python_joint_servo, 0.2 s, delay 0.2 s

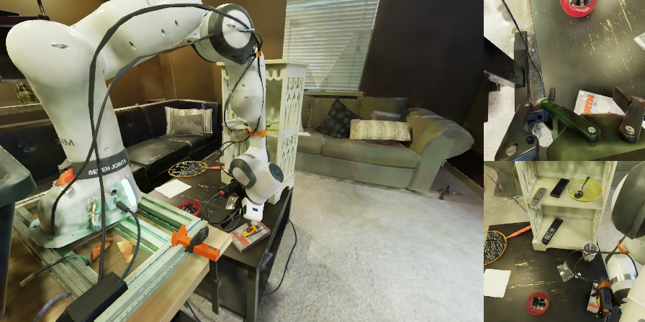R joints -32 63 -1 -116 58 146 7, 333 -141 106, -1 56 -83, 99 -10 -8, 85. Camera -204 -507 674, 79 45 -41, 49 -87 0
arm.servo_j([-0.565, 1.104, -0.013, -2.028, 1.008, 2.553, 0.128])
arm.gripper.move(0.085)

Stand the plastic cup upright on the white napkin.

arm.servo_j([-0.620, 1.227, 0.019, -1.887, 1.456, 2.359, 0.103])
